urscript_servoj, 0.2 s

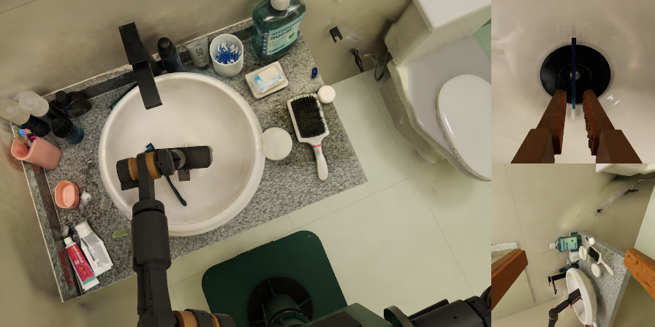R joints 156 12 106 146 109 -88 -33, 184 -492 296, 92 1 -38, -38 0 -92, 72. L joints 157 -135 114 57 132 -50 10, 549 82 42, 21 -8 -97, 30 95 -2, 12. Camera 314 16 1122, 15 -6 -99, -37 -93 0
servoj([2.7276, 0.2097, 1.8583, 2.5427, 1.9101, -1.5349, -0.5718]) # right
rq_move(0) # right
servoj([2.7349, -2.3549, 1.9823, 0.9942, 2.3031, -0.8729, 0.1750]) # left
rq_move(213) # left

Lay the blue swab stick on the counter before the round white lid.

servoj([2.7284, -2.3314, 1.9201, 0.9806, 2.3807, -0.8549, 0.1362]) # left
rq_move(255) # left
